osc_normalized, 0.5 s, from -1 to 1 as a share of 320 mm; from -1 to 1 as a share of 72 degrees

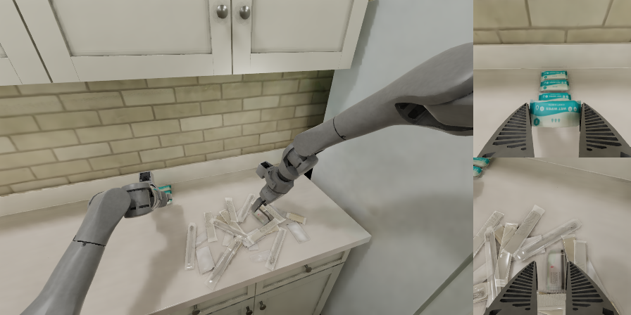R 641 -67 68, 32 26 -91, 61 -79 -1, 56. L 666 367 83, 71 23 -67, 32 -95 0, 94. Base. Camera 52 22 651, 86 1 -50, 1 -100 -1

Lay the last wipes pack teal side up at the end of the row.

[-0.014, -0.033, -0.009, -0.019, 0.008, -0.008, 0.13, 0.003, 0.006, -0.009, 0.000, 0.008, 0.003, -0.47, 0.000, 0.000, 0.000]
